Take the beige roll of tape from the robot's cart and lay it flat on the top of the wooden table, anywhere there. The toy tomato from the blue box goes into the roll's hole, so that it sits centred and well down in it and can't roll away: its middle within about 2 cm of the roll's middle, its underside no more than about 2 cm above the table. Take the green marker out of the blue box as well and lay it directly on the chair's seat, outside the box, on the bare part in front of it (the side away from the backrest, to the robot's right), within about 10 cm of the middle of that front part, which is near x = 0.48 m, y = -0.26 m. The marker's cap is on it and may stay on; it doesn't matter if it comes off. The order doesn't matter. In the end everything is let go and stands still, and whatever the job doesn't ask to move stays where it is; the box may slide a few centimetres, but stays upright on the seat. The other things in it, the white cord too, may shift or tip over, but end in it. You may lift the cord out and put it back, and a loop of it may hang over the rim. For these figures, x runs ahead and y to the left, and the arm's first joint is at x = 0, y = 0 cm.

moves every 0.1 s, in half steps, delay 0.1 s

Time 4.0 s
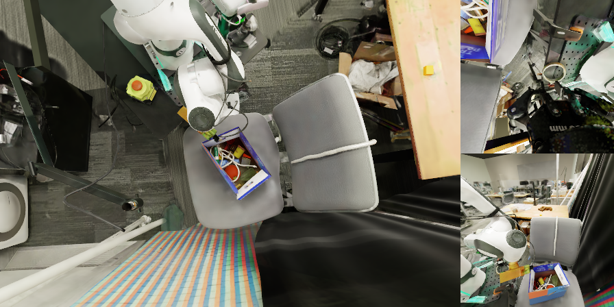C586 R494750325509587548428472563033e449598355

R506504496
R505504498
hold
hold
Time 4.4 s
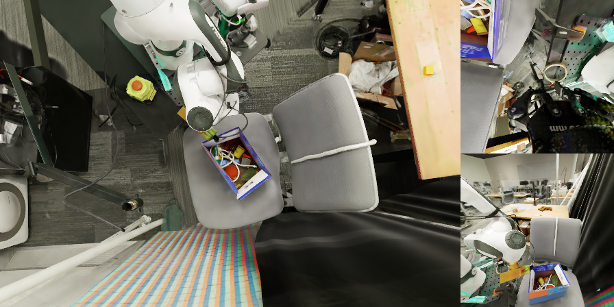C586 R495750325511588547428474564033e449598355

hold
hold
hold
R501526513
R502552529
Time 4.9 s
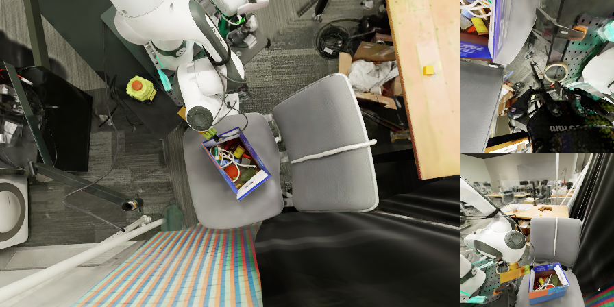C586 R495750325511588547428475564033e450598355

R500556530
R496562533501498507500
R497560527499498506500
R500554524
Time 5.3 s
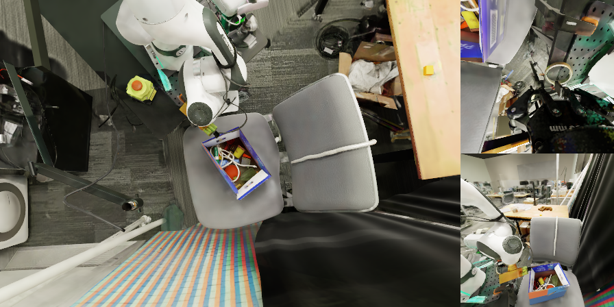C586 R496758330513587547428476565033e458599352

R501550522
R502542521
R503534517
R507522510
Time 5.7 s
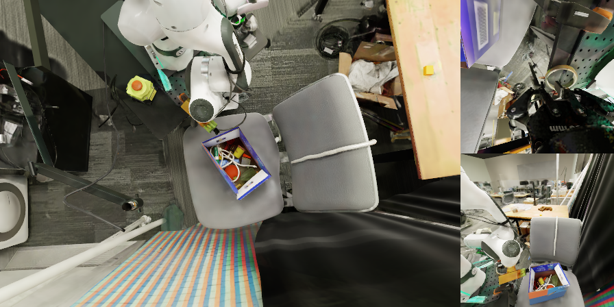C586 R496765333512588546429475565033e468601349

R508518506
R514516504
R515516505
R515518506
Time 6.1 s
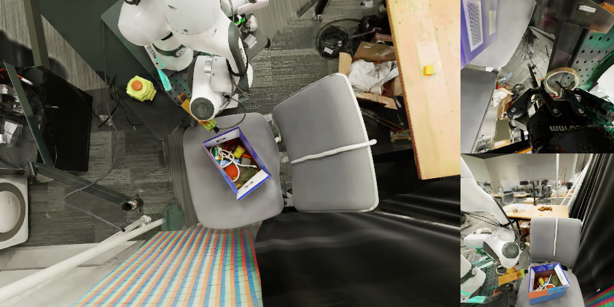C586 R495767335511588546429475565033e472602348

R514518508
R513514506
R512510503
R513506499
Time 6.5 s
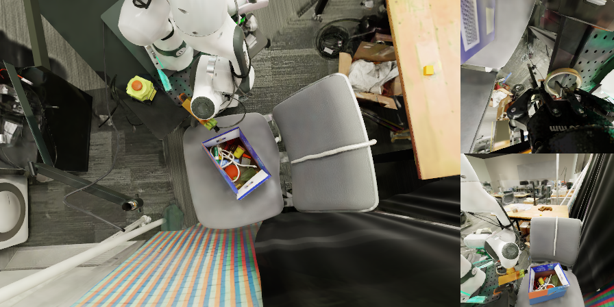C586 R495770336511588546429475565033e476603347

R516502498
R515500500
R515500500
R513500501
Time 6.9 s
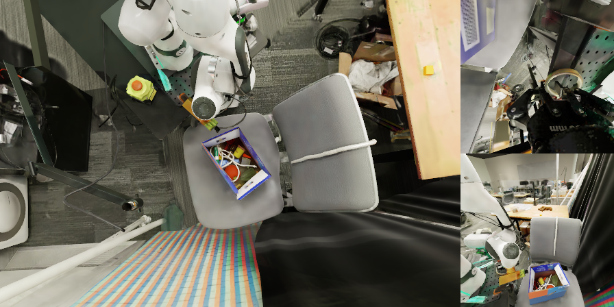C586 R496770336510588546428475565033e477604347

R508500501
hold
hold
R500498500502502501467
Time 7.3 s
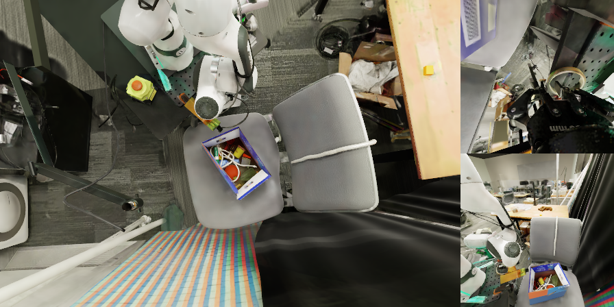C586 R497770336510588546427475564033e478604347

R500498500503502499467
R500498500503502499470
R501498503503502499480
R501498503503500499490
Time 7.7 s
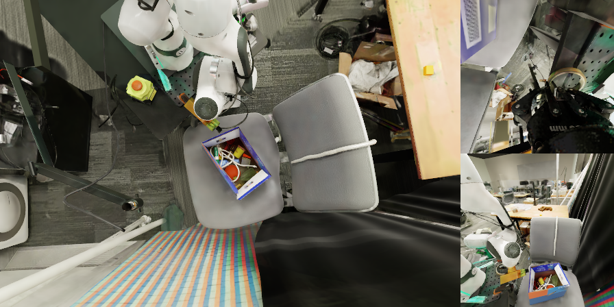C586 R497770336510588546428475565009e478604347

R500498504502500501493
R501498503502498501493
R501500503502498501493
R500500500
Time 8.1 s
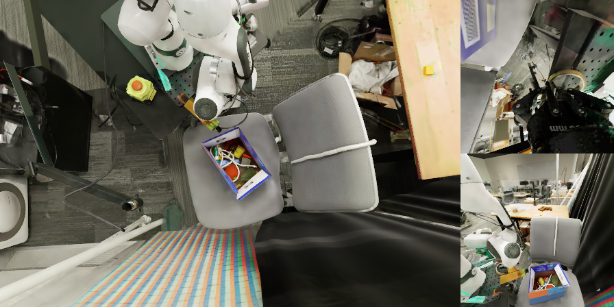C586 R497770336511588547428474564008e478604346

hold
hold
hold
hold
